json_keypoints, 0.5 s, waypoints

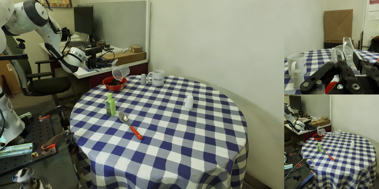R 565 263 169, 39 -91 12, -92 -40 0, 23. Camera 183 -642 468, 49 73 -47, 83 -56 0
{"arm": {"points": [517.5, 372.1, 154.8, 584.7, 271.3, 168.9, 544.8, 254.1, 169.0]}}

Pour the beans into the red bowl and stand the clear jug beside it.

{"arm": {"points": [536.1, 363.4, 202.9, 576.2, 250.3, 193.4, 557.2, 245.8, 188.3]}}
